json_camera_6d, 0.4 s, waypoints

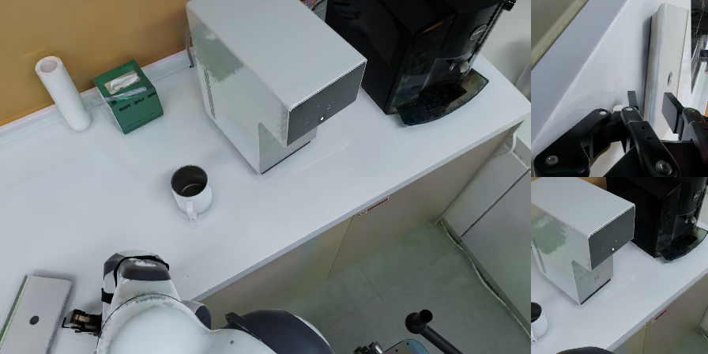R -391 304 958, -84 16 52, -52 -49 -70, 27. Camera 1019, 0 -47 -88
{"arm": {"position": [-0.391, 0.304, 0.958], "rotation": [-0.136, 0.859, -0.493, -0.524, -0.485, -0.700], "gripper": 0.027}}

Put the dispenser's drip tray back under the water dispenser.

{"arm": {"position": [-0.408, 0.311, 0.966], "rotation": [-0.181, 0.866, -0.467, -0.520, -0.487, -0.702], "gripper": 0.027}}
